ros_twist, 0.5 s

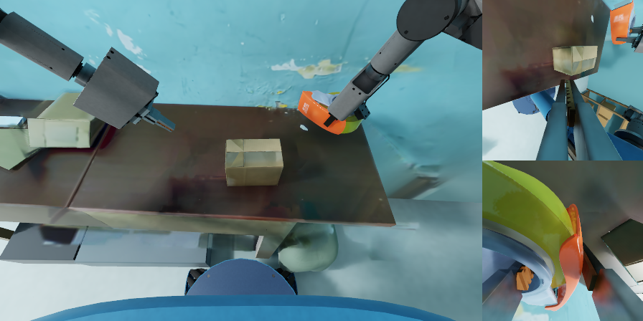R 544 -246 140, 14 16 -98, -72 69 1, 38. L 453 154 212, -1 -64 -77, -2 -77 64, 0. Base. Head 0 57. Camera 148 0 545, 54 0 -84, 0 -100 0

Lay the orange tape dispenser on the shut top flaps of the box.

right_twist: {linear: {x: 0.000, y: 0.000, z: 0.011}, angular: {x: 0.00, y: 0.00, z: 0.00}}
right_gripper: {position: 0.000}
left_twist: {linear: {x: 0.000, y: 0.000, z: 0.000}, angular: {x: 0.00, y: 0.00, z: 0.00}}
left_gripper: {position: 0.000}
cmd_vel: {linear: {x: 0.000, y: 0.000}, angular: {z: 0.000}}
head: {pan: 0.00, tilt: 0.00}
